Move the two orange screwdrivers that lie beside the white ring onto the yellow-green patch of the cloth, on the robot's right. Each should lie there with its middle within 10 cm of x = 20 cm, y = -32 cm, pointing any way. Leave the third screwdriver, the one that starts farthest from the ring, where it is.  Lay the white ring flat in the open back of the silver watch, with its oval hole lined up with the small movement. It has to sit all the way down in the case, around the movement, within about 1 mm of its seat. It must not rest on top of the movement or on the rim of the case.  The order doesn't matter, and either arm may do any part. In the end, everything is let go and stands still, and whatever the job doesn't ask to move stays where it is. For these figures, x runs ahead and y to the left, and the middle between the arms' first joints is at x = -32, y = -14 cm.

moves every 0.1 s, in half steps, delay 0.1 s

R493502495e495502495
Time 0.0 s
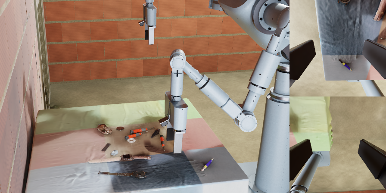C521 R510635788501600500484500599087e534566869 L529682590498600500481499598088e595661597

R478510478500498500500e480506478 L496498497
R454516453500496502500e461512456 L496498497
R434528429500494502500e445520433
R422540404497492504500e435528411
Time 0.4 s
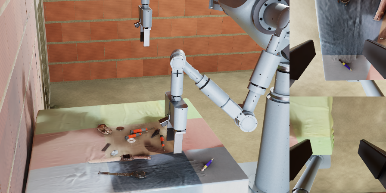C521 R502637781499600499483500598087e529568862 L529682590498600500481499598088e595661597

R418550383497492504500e433538390
R421564365498492502500e434550372
R432578349498490502500e441560355
R448590340500488500500e456568343
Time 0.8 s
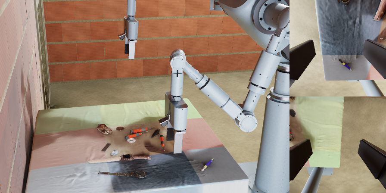C521 R482648754495600496477502597087e516576838 L529682590498600500481499598088e595661597

R470598334500488498500e472572334
R491604331498490498500e492574336
R511608339500490498500e510574337
R536608350503488496500e525570342
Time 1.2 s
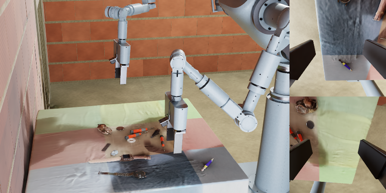C521 R475669719494600495470503595087e511591804 L529682590498600500481499598088e595661597

R556602364503488494500e540564353
R567592382503488492500e547554368
R572578399505488495500e549542387
R565562425505492495500e545530411
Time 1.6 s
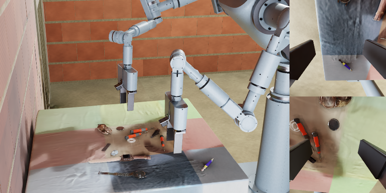C521 R484689692497600497462502593087e518603776 L529682590498600500481499598088e595661597

R555544445503494496500e536522436
R536526468e523514466
R518512489e509504485
R508504499
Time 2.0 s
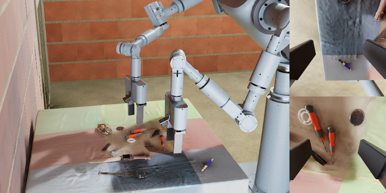C521 R493697682499600499459501591087e524607764 L529682590498600500481499598088e595661597

R504502503
R504502501
R504502501
R504502501
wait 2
R502510498500498498460
R503518496500498498460
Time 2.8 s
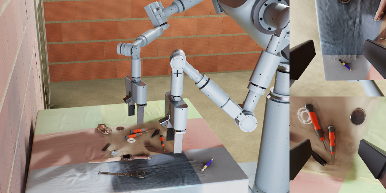C521 R493698682499600499459501591078e525607764 L529682590498600500481499598088e595661597

R503518496500500500460
R503518496500500500476
R502518498500498500490
R502518498
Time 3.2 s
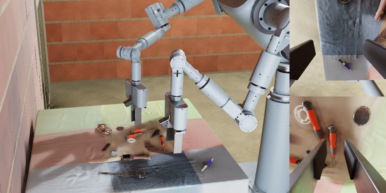C521 R493701681500600499458501591031e526609762 L529682590498600500481499598088e595661597

R502518498
R503518496
R502518498
R502518498
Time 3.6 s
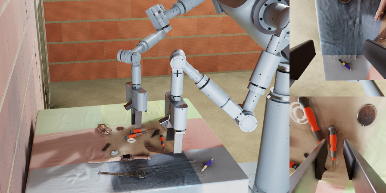C521 R494705681500600499458501591029e527610761 L529682590498600500481499598088e595661597

R500522500
R500524500
R502518500
R502514500
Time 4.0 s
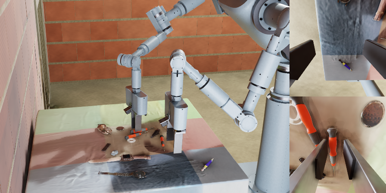C521 R494710681500600499458501591029e529612759 L529682590498600500481499598088e595661597

R500508500e509512496
R500504500e509512496
R503504496500500500495
R505502493500500500495
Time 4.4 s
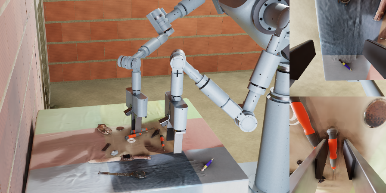C521 R493712681499600499458501591027e530613758 L529682590498600500481499598088e595661597

R503500494500500500494
R500500498500500500495
hold
hold
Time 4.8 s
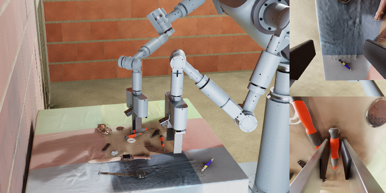C521 R494712680499600499458501591021e531613758 L529682590498600500481499598088e595661597

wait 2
R500500500500500500487
R500500500500500500487
R502500500500500500495
R500500500500500500495
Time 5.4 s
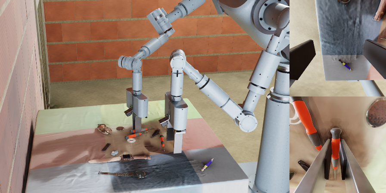C521 R494712680499600499458501591013e530613758 L529682590498600500481499598088e595661597

R500500500500500500495
R500484502500500500504
R500470500
R498440500
R498416500
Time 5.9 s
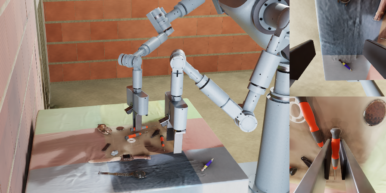C521 R495707680500600499457501590013e529612759 L529682590498600500481499598088e595661597

R496448497
R496486499
hold
hold
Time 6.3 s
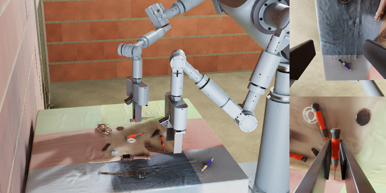C521 R494697679499600498457501590013e526609762 L529682590498600500481499598088e595661597

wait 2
R490504519e493504515
R463514568500504500500e473516566
R439524629500508500500e459526625
R435530677500510500500e456528669
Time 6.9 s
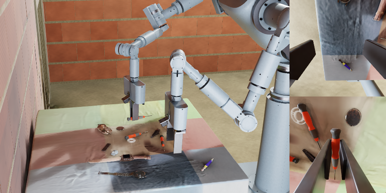C521 R489699689499600498459501591013e523611771 L529682590498600500481499598088e595661597

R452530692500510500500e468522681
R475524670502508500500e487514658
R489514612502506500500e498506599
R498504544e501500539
